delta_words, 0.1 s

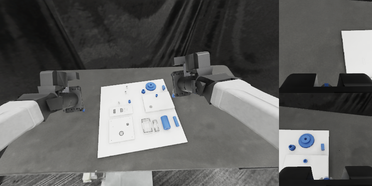R 159 435 336, -14 71 69, 98 1 19, 13. L -276 469 279, -9 78 62, 99 0 13, 6. Camera 544, -2 79 61, 100 2 0

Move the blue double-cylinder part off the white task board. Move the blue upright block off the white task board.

R right 44 down 5 near 1 cw 5 close 13 L left 14 up 16 away 12 tipaway 6 cw 1 tipleft 1 close 6
